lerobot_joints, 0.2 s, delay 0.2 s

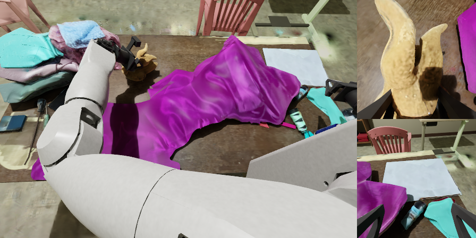R joints 30 -7 -20 131 -17 -35 -3, 430 -401 217, 91 -20 -37, -22 -98 1, 89. L joints 35 53 -43 -61 21 13 58, 678 447 97, 36 -53 -77, -83 -55 -1, 49. Camera 72 324 752, 40 -8 -91, -8 -100 5
{"right_j1.pos": 30.4, "right_j2.pos": -7.0, "right_j3.pos": -19.9, "right_j4.pos": 131.4, "right_j5.pos": -17.0, "right_j6.pos": -35.3, "right_j7.pos": -3.2, "right_grip.pos": 99, "left_j1.pos": 35.4, "left_j2.pos": 53.1, "left_j3.pos": -42.5, "left_j4.pos": -60.7, "left_j5.pos": 21.5, "left_j6.pos": 12.6, "left_j7.pos": 57.7, "left_grip.pos": 55}

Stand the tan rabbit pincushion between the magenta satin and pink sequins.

{"right_j1.pos": 30.5, "right_j2.pos": -6.8, "right_j3.pos": -19.6, "right_j4.pos": 131.3, "right_j5.pos": -16.8, "right_j6.pos": -35.2, "right_j7.pos": -3.5, "right_grip.pos": 99, "left_j1.pos": 35.8, "left_j2.pos": 50.6, "left_j3.pos": -43.5, "left_j4.pos": -56.4, "left_j5.pos": 20.5, "left_j6.pos": 9.6, "left_j7.pos": 58.0, "left_grip.pos": 49}
